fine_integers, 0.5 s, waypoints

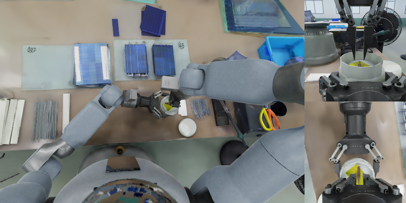R 339 -223 107, 0 0 -100, 99 -15 0, 14. L 332 -251 53, -10 -97 -23, -99 10 0, 90. Camera 137 11 934, 24 -18 -96, -4 -98 17
33936,-22294,10701,23779,20505,26,1378,33180,-25106,5335,12887,-14331,10262,9035

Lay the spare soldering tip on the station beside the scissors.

34010,-22131,8459,23807,20475,-11,0,33199,-25122,5365,12869,-14327,10274,7764
